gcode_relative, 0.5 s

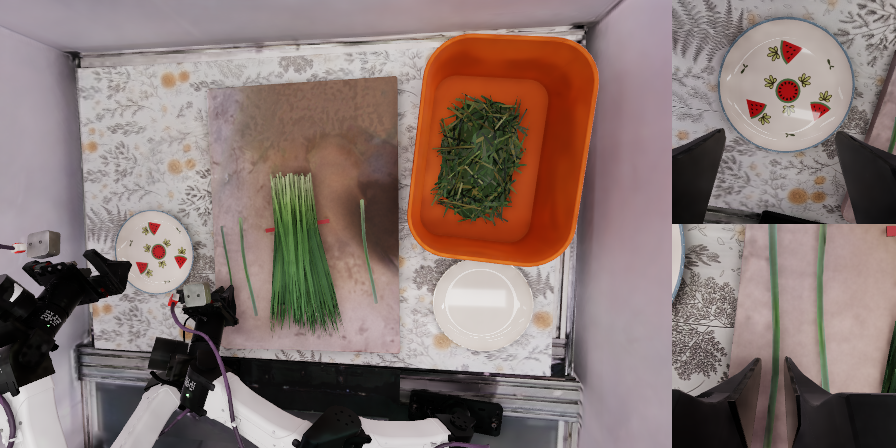R 225 235 50, 73 17 -66, 21 -98 -2, 21. L 273 441 173, 53 16 -83, 30 -95 0, 87. Camera 477 -119 872, -10 14 -99, 9 -98 -15

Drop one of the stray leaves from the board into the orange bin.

T1 G91 G1 X0.1 Y-2.0 Z-15.6 A-1.6 B0.5 C0.0 S21.5
T2 G91 G1 X0.0 Y0.0 Z0.0 A0.0 B0.0 C0.0 S87.8
